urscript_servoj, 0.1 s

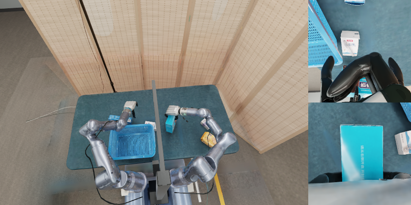R joints 38 -87 80 -72 108 49 -239, 456 -160 157, -28 4 -96, 45 89 -9, 49, tips -20 92 119, -34 133 136, -35 78 86, -46 79 69, -62 78 62. L joints -78 -66 -13 -91 -10 38 50, 526 129 179, -9 -49 -86, 99 -17 -1, 99, tips 27 72 135, 37 157 132, 37 79 83, 48 81 66, 63 81 57. Camera -137 18 1277, 56 -3 -83, -7 -100 -1
servoj([0.6585, -1.5206, 1.3909, -1.2493, 1.8843, 0.8636, -4.1750]) # right
rq_move(129) # right
set_thumb([-0.020, 0.092, 0.119]) # right
set_index([-0.034, 0.133, 0.136]) # right
set_middle([-0.035, 0.078, 0.086]) # right
set_ring([-0.046, 0.079, 0.069]) # right
set_little([-0.062, 0.078, 0.062]) # right
servoj([-1.3657, -1.1606, -0.2222, -1.5877, -0.1691, 0.6582, 0.8724]) # left
rq_move(0) # left
set_thumb([0.027, 0.072, 0.135]) # left
set_index([0.037, 0.157, 0.132]) # left
set_middle([0.037, 0.079, 0.083]) # left
set_ring([0.048, 0.081, 0.066]) # left
set_little([0.063, 0.081, 0.057]) # left

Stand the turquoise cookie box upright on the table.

servoj([0.6162, -1.6020, 1.4454, -1.2052, 1.9585, 0.9376, -4.3709]) # right
rq_move(255) # right
set_thumb([-0.020, 0.092, 0.120]) # right
servoj([-1.3646, -1.1387, -0.2242, -1.6108, -0.1678, 0.6646, 0.8719]) # left
